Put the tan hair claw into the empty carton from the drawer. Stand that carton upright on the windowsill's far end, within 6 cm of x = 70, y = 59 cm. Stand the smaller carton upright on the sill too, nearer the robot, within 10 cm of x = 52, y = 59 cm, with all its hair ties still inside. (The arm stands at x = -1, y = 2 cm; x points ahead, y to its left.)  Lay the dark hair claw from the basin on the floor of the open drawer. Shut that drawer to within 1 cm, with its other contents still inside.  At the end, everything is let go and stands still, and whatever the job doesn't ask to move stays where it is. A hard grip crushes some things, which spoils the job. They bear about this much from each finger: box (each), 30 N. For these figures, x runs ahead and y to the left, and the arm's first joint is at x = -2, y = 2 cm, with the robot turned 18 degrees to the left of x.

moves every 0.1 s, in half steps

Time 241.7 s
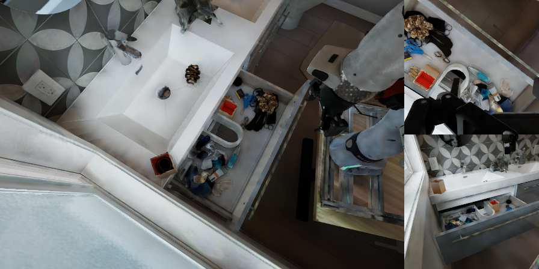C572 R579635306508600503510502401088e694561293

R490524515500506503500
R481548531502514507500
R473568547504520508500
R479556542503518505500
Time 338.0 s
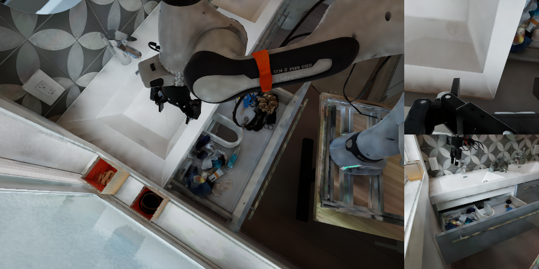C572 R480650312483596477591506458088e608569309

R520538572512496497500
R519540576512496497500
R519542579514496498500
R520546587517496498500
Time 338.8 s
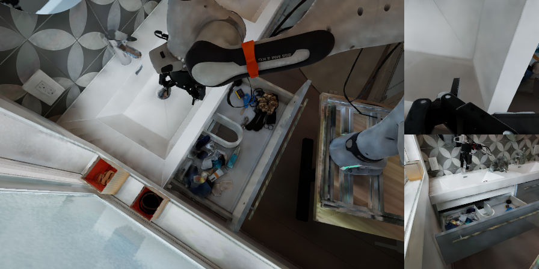C572 R484661334486598485593507463088e606571314

R516536574512496497500
R515536575512496497500
R513538577514496498500
R515540588515494497500
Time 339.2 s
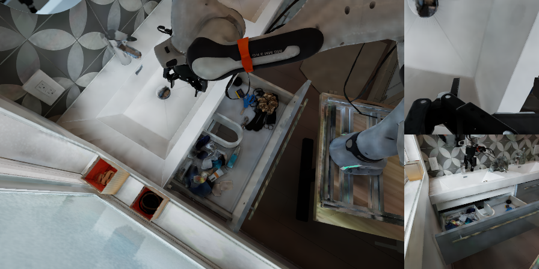C572 R486667345487599489593508465088e605573317

R511532573512496497500
R512534576512496497500
R508536580512494497500
R511540590515494497500
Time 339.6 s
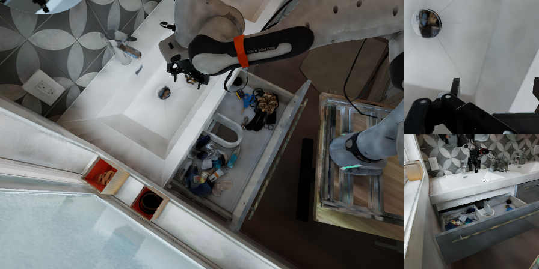C572 R488672355489599492594508468088e604575319

R507532575512496497500
R508536577512496497500
R507536582512494497500
R508540590514494496500
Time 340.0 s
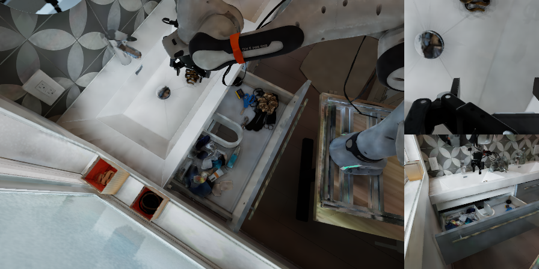C572 R490677366490599496595508470088e602578322

R506532573512494497500
R506536576512496497500
R506540579512494497500
R507542585512494497500
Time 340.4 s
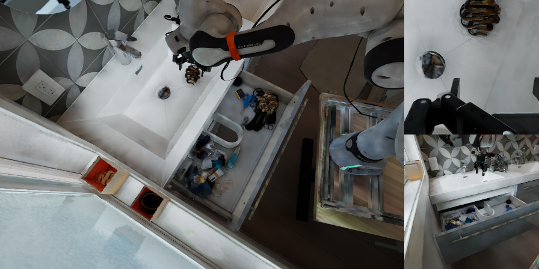C572 R492683376491600500596508473088e600582326

R506536573511496496500
R505538565508498496500
R502536552507498498500
R500534546507498498500
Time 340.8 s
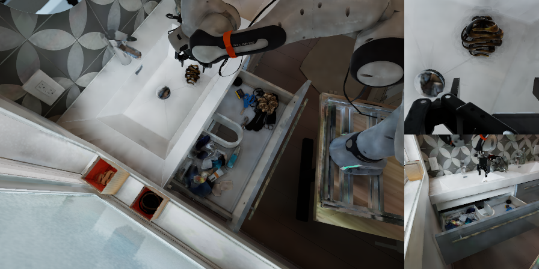C572 R493688383492600501596508474088e598586329

R501530541507498498500
R501524537507498498500
R501520534506498499500
R501516531506498499500
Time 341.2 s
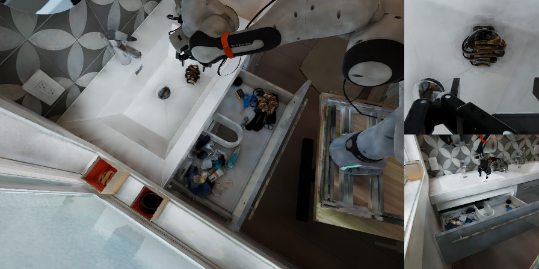C572 R493692387493600502596507475088e597589331

R502514530506500499500
R503514528506500499500
R502516527506500499500
R503512522506498499500
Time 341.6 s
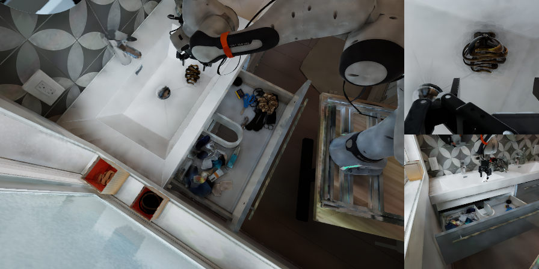C572 R493694389492600502596508474088e596590332

R502508520506498499500
R502504517506500499500
R502502514
R502500514
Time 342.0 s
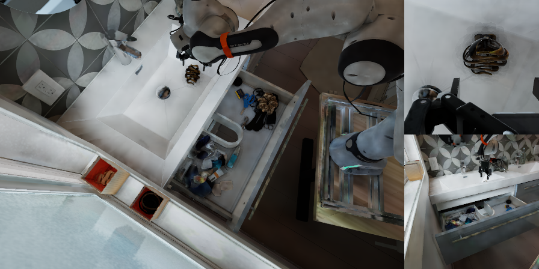C572 R493695390492600502596508475088e596591332

R502502514
R501502511
R501502508
R500502503
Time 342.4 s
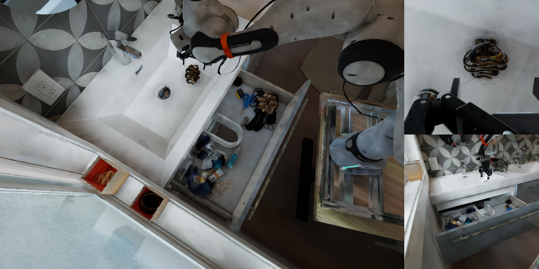C572 R494695391493600504597508476088e596591332

hold
hold
hold
hold
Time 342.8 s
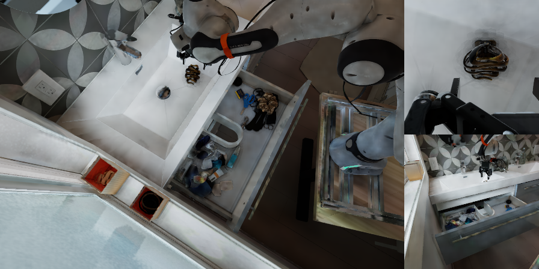C572 R494695392493600504596508475088e596591332

hold
R495510506500496500500
R490522513501492498500
R489544514501492498500
R489564511500492500500
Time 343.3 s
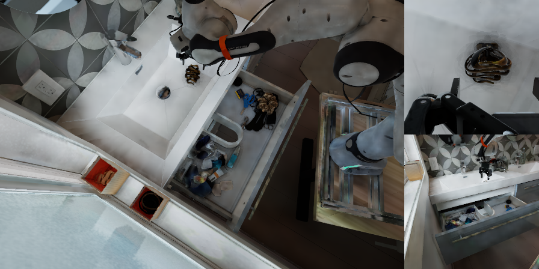C572 R493698393493600505597508476088e595593333

R490572510500492500500
R491568508499494502500
R492556507499494502500
R492534507499494502500
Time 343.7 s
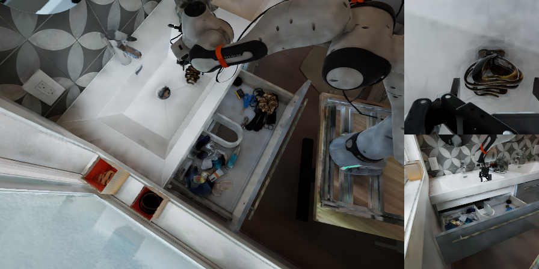C572 R492709393494600505597507476088e592599335

R493524505499494502500
R493518505499494502500
R495518503497494500500
R496518505497494500500
